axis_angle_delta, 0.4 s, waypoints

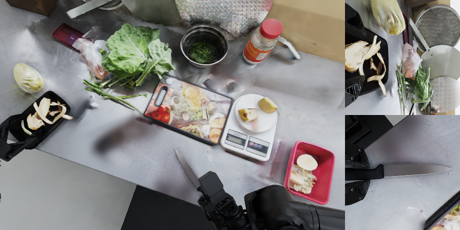R 223 -34 16, 17 21 -96, 77 -64 0, 25. L 273 653 30, 94 -22 -27, -26 -96 -10, 74. Camera 234 96 771, 28 9 -95, 32 -95 0

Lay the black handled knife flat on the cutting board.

right position: -0.1 0.0 0.5; rotation: -0.41 -0.21 0.89 0.4; gripper: 0.7
left position: -0.6 -0.1 0.6; rotation: -0.52 0.82 -0.25 0.5; gripper: 9.2
